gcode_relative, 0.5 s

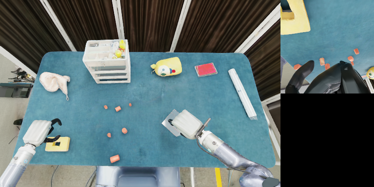R 338 -176 176, -28 30 -91, 71 71 1, 42, tips -27 95 114, -44 130 134, -38 81 81, -50 80 68, -57 81 48. L 322 378 122, 14 -56 -82, 99 0 17, 43, tips 16 90 121, 35 126 143, 32 78 86, 43 79 71, 57 78 60. Camera 240 -15 858, 36 1 -93, 3 -100 0

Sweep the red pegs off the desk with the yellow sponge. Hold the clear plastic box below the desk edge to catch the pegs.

T1 G91 G1 X3.4 Y-34.5 Z-32.9 A2.8 B0.8 C0.2 S39.4
T2 G91 G1 X-8.6 Y11.5 Z-37.0 A-0.6 B9.3 C-2.2 S39.6
